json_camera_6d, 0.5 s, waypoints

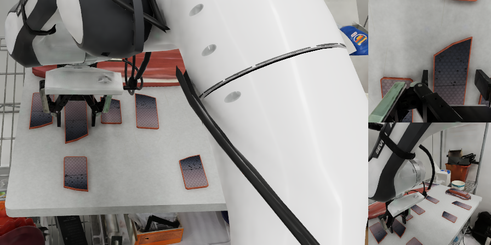R -224 -2 1049, -16 75 64, -97 1 -25, 64. Camera 744, 13 -75 -64
{"arm": {"position": [-0.224, -0.002, 1.049], "rotation": [0.194, 0.663, -0.724, -0.968, 0.009, -0.250], "gripper": 0.064}}

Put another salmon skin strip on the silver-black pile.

{"arm": {"position": [-0.224, -0.001, 1.054], "rotation": [0.187, 0.653, -0.734, -0.975, 0.030, -0.222], "gripper": 0.064}}
